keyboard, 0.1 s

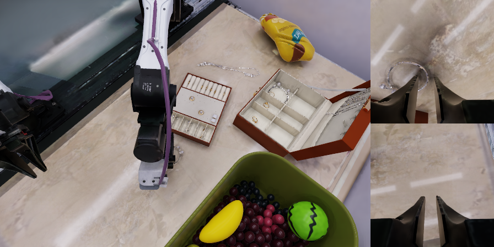R -291 478 129, 53 57 -63, -77 1 -63, 16. L -53 629 216, 2 95 -31, -100 1 -2, 23. Camera 645, 2 89 45, 100 -2 0

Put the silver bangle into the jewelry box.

L> d1 x3
